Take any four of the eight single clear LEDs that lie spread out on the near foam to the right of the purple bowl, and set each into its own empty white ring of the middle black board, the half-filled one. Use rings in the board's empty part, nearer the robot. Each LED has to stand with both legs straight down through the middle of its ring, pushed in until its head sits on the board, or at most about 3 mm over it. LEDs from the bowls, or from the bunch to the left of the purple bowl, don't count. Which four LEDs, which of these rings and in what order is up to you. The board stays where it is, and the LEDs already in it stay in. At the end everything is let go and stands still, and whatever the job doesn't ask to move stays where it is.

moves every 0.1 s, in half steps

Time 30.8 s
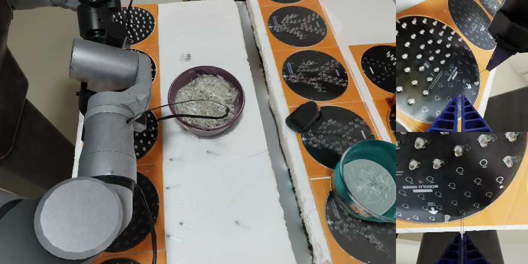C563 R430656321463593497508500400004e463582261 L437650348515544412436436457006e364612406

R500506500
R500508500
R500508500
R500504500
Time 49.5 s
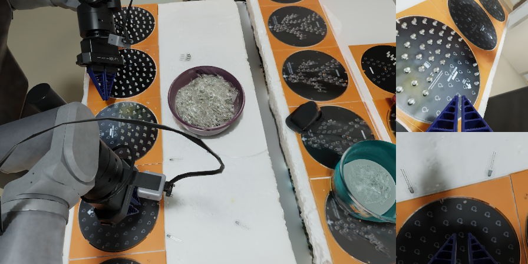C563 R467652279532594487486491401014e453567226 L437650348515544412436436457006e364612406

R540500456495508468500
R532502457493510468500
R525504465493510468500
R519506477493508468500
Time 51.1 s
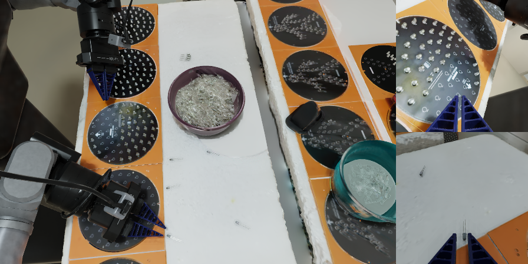C563 R480657268585542467464500407014e417607229 L437650348515544412436436457006e364612406

R500514494
R500508498
Re488504502
Re490504500
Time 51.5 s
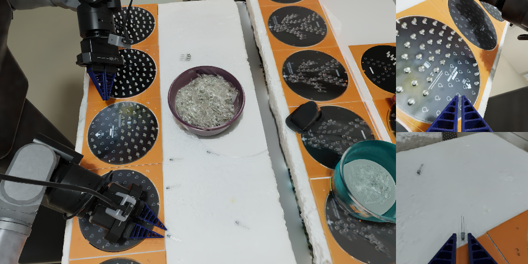C563 R480658267585542467463500407014e414608230 L437650348515544412436436457006e364612406

hold
hold
hold
R502510498
R506520496
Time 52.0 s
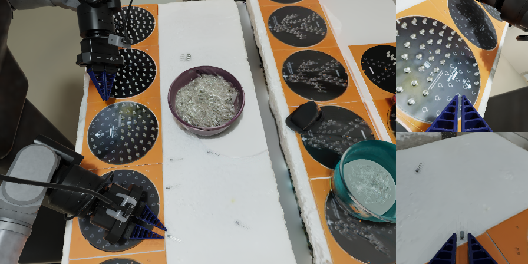C563 R480660267584542467463500407014e413609230 L437650348515544412436436457006e364612406

R506518496e474508503
R506512498e466510505
R500512496
R502508496
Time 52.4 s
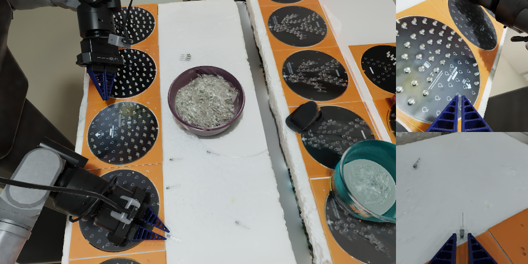C563 R481662267584542467463500407014e409610230 L437650348515544412436436457006e364612406

R502504498502500502495
R500502500502500502495e486502501
R500502500500500500493e486504503
R498502500500500500494
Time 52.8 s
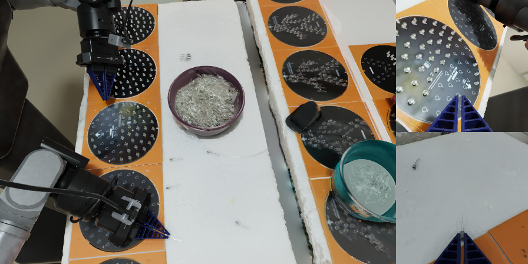C563 R481662266584542467463500407005e408610230 L437650348515544412436436457006e364612406

R498502500500500500495
hold
hold
hold
R498494500500500502504
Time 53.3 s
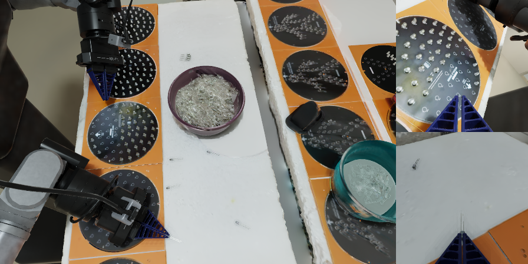C563 R481662267584542467463500407004e407610230 L437650348515544412436436457006e364612406

R498486500
R502470500
R504460498e474502499
R504472498e472504501
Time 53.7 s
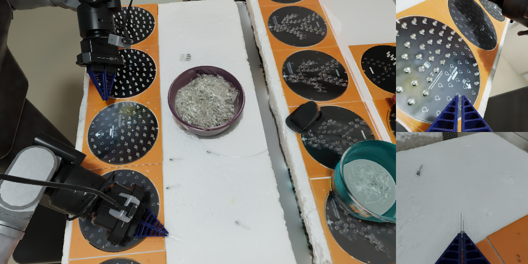C563 R481657267584543467464499407004e406610230 L437650348515544412436436457006e364612406

R500490496
R502494498
R504494500
R504496500
R504496498
R502496498
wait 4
R500492502512498510500
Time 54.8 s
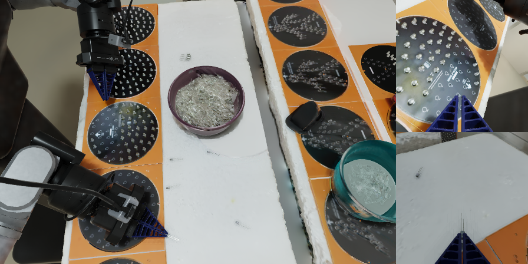C563 R481657267583545467463500407004e404609229 L437650348515544412436436457006e364612406

R500484504523494521500
R502474510527492523500
R500474512525492525500e501466464
R499474518525490525500e503468468
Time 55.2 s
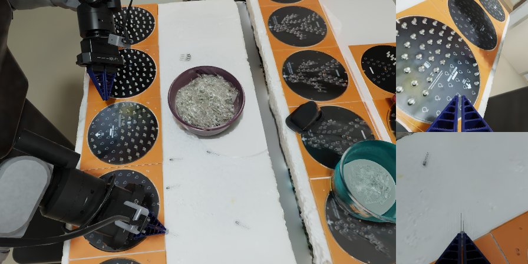C563 R480654269574565482468510406004e406602221 L437650348515544412436436457006e364612406

R497476520525490525500
R495478524521488525500
R495478528519486525500
R491482536517484527500
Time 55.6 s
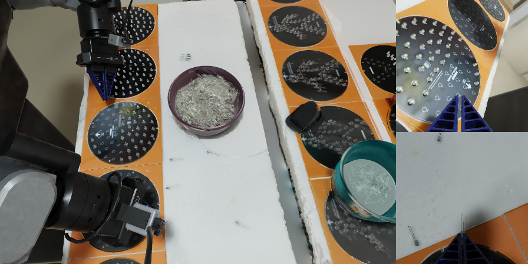C563 R477651275558581500474519405004e412595216 L437650348515544412436436457006e364612406

R490484538513482527500
R484488543509482526500
R478492545507484528500
R470496553503482530500
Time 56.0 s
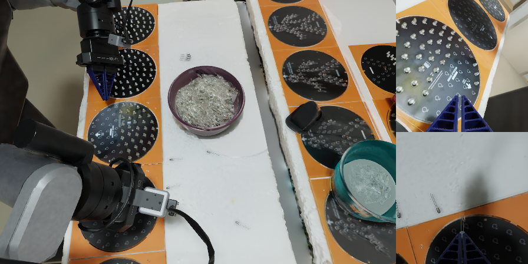C563 R471649284538592512483520404004e422593218 L437650348515544412436436457006e364612406

R468498555499482530500
R460500558497482530500
R458500556495484528500e580488545
R470500539497490518500e563472525
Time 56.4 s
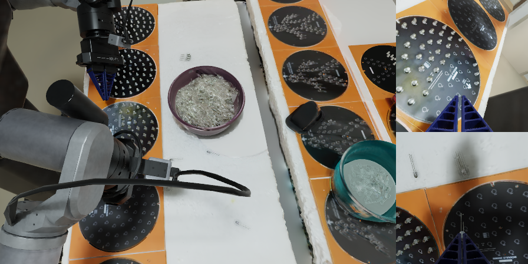C563 R463649295517598513490515402004e437594227 L437650348515544412436436457006e364612406

R471500533493490518500
R452502542491488526500
R462500541493490520500e550488544
R462500537493492520500e550478542
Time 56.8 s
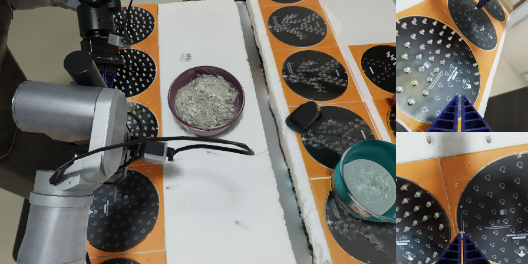C563 R455649302502599510495510401004e446592235 L437650348515544412436436457006e364612406

R452500538491490526500
R461502532493490522500
R467502527493492520500e532484539
R463502525491494522500e534476539
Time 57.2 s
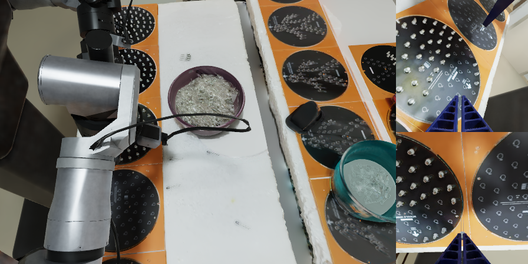C563 R446649309483599503502504400004e454590245 L437650348515544412436436457006e364612406

R471504523491494518500
R481504515496496512500
R482502511497496516500e519478517
R482502511497496518500e523470519
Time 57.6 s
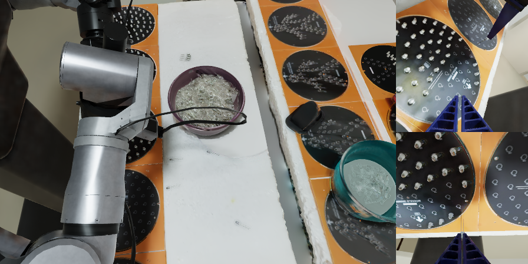C563 R441649313472596500505501400004e458587251 L437650348515544412436436457006e364612406

R490504508495496514500
R488504510495496514500
R490502508498498512500e515478515
R496506502e516470503
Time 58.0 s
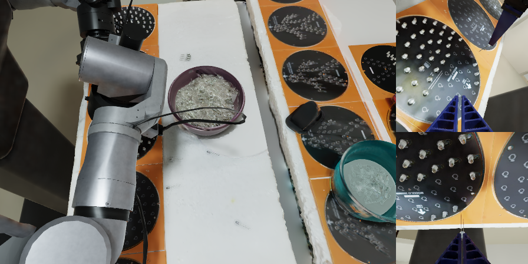C563 R438650315463593497508500400004e460585254 L437650348515544412436436457006e364612406

R504512496
R500514498
R500512500
R496506502e508486500
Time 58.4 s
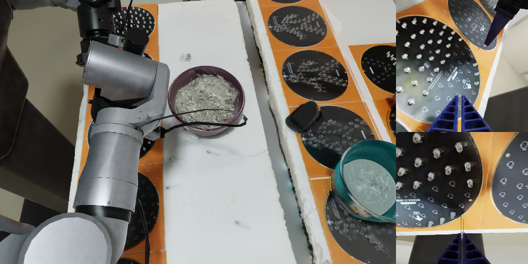C563 R439652314463593497508500400004e461583254 L437650348515544412436436457006e364612406

R496502502e508484500
hold
hold
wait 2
R498506500
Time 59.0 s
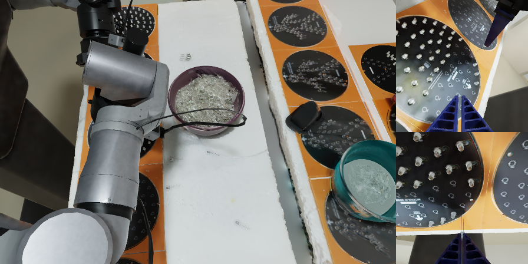C563 R439652314463593497508500400004e462581254 L437650348515544412436436457006e364612406

R498510500500500498500
R498512500
R496510500
R498510500e506490502
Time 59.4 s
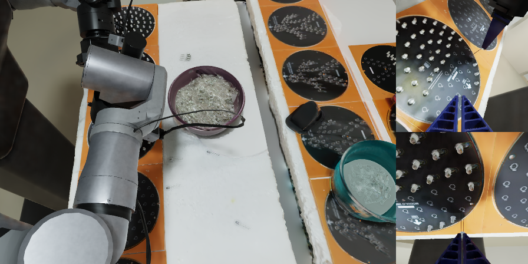C563 R438654315464593497507500400004e462582254 L437650348515544412436436457006e364612406

R500508500e506488502
R504506498
hold
hold
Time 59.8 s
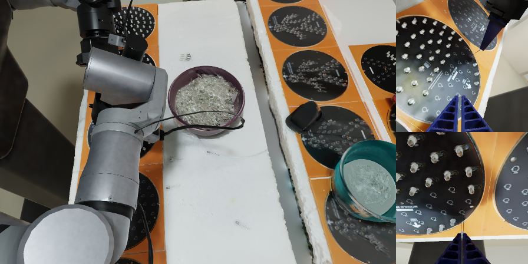C563 R438655314464593497507499400004e462581254 L437650348515544412436436457006e364612406

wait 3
R500502500
R500504500
R500506500
R498508500
R498508500
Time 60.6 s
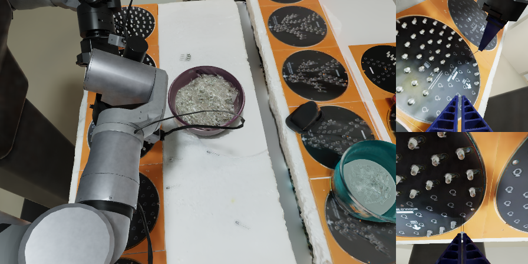C563 R439656314464593497508500400004e462581255 L437650348515544412436436457006e364612406

R498508498
R498506498
R498506498
R498506498
R498506498
R498506498
R498506498
R498506498
R498506498
R498506498
R498506498
R500506498
R500506498
R498498498
R498492498
R498496498
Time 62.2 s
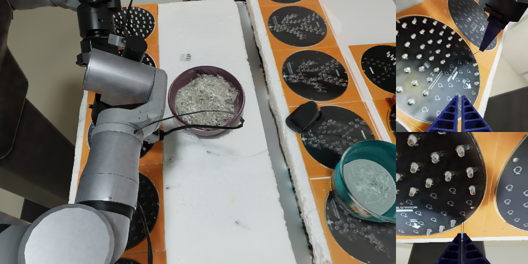C563 R438656314464593497508500400004e462581254 L437650348515544412436436457006e364612406

R500500498
R500504498
R500506498
R500508498
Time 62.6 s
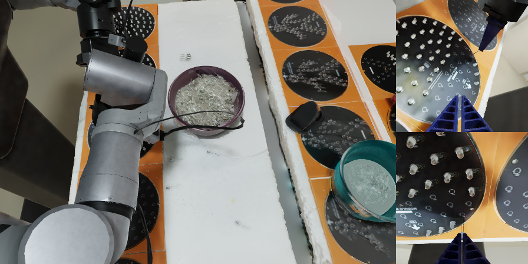C563 R438656314464593497508500400004e462581254 L437650348515544412436436457006e364612406

R498508500
R498504500
hold
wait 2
R500508498
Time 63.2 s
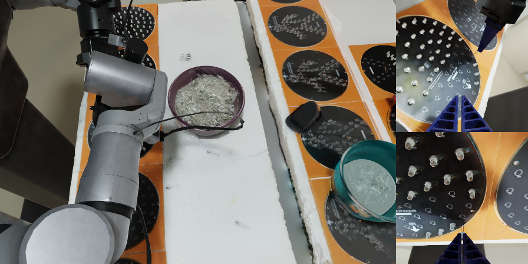C563 R438657314464593497508500400004e462582254 L437650348515544412436436457006e364612406

R500514498
R500516500
R498514500
R498514500
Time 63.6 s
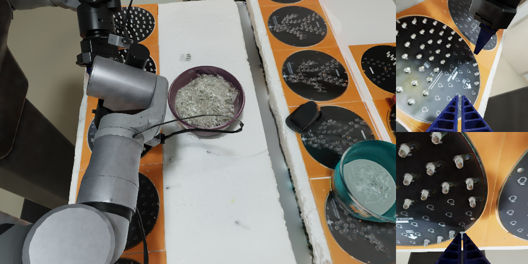C563 R438660314464593497508500400004e461583255 L437650348515544412436436457006e364612406

R500510500
R500510500
R500512500
R498508500
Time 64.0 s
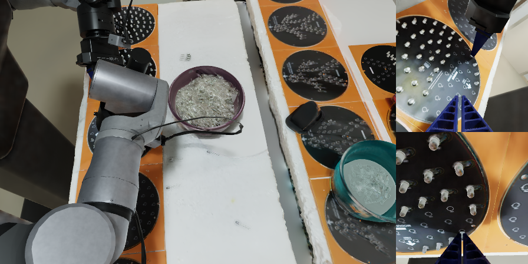C563 R438662314464593497508500400004e461584255 L437650348515544412436436457006e364612406

hold
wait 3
R500500500500500500514
R500500500500500500510
R500500500500500500506
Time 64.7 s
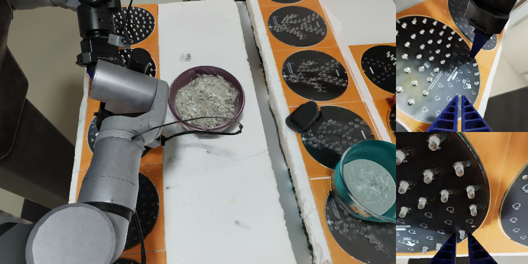C563 R438662314464593497508500400014e461584255 L437650348515544412436436457006e364612406

hold
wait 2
R500482500
R500462500
R513442486
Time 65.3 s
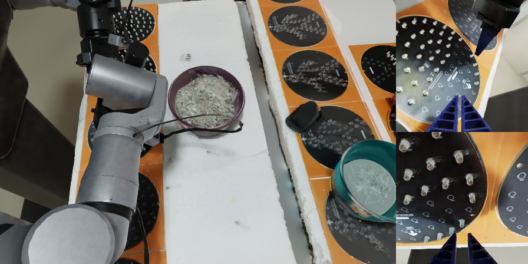C563 R438657314464593497508499400014e462581253 L437650348515544412436436457006e364612406

R521434473
R536438453
R542444440
R532466455
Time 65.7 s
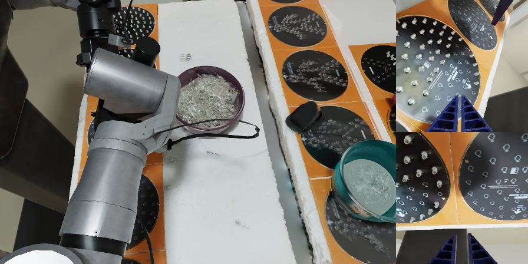C563 R445646304464593497507499400014e462573245 L437650348515544412436436457006e364612406

R515486479
R506492488e504474492
R506494488e504472492
R508494488
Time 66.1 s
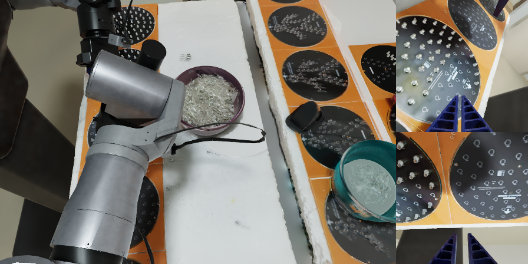C563 R446644301464593497507500400014e462569243 L437650348515544412436436457006e364612406

R506494490
R506494490
R504496494
hold
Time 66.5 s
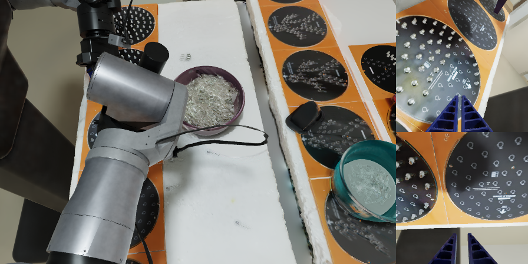C563 R447644300464593497507500400014e462569242 L437650348515544412436436457006e364612406

hold
hold
hold
hold
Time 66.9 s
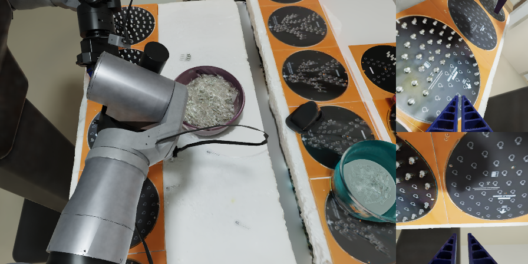C563 R447644300464593497507500400014e462569242 L437650348515544412436436457006e364612406

hold
hold
hold
hold
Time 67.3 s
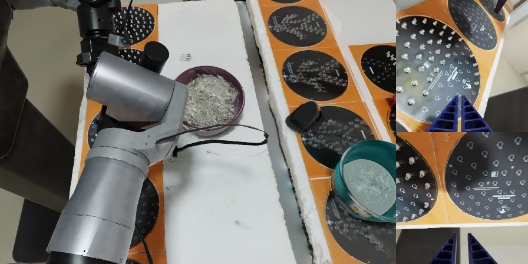C563 R447644300464593497508500400014e462568242 L437650348515544412436436457006e364612406

hold
hold
hold
hold
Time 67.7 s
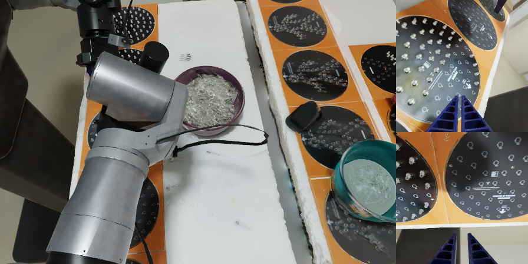C563 R447644300464593497508500400014e462568242 L437650348515544412436436457006e364612406

done
